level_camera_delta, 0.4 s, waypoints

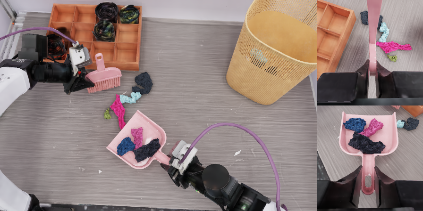R 33 747 161, -75 34 56, 59 -2 80, 25. L -198 750 410, 79 55 27, 33 -1 -95, 10. Camera 863, 1 92 40, 100 -2 0

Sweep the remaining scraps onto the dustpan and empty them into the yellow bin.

R550420550501535497475 L502490512502506492490
